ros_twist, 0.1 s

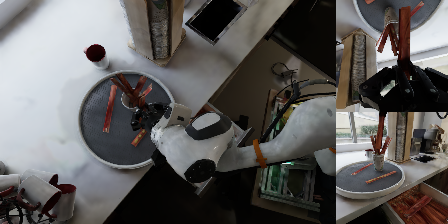R 655 81 357, 58 -47 -66, 71 69 14, 17. Camera 524 262 1131, 6 -23 -97, -97 -26 0

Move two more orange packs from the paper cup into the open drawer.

twist: {linear: {x: -0.051, y: 0.102, z: -0.098}, angular: {x: -0.07, y: 0.38, z: 0.35}}
gripper: {position: 0.000}
